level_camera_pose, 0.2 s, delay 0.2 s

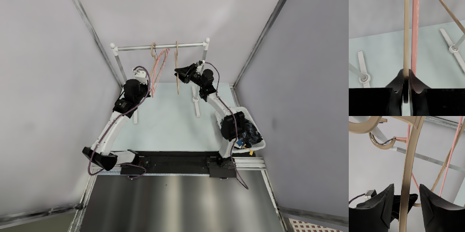R 13 529 626, -79 -18 58, -3 96 27, 39. L -163 570 537, 21 27 94, 98 -1 -21, 6. Camera 950, -1 86 51, 100 1 0
R503632407421482558497596527039 L459642384521527594598499479006

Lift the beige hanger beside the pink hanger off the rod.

R503634407421484558498597525042 L459642384521527594598499478000
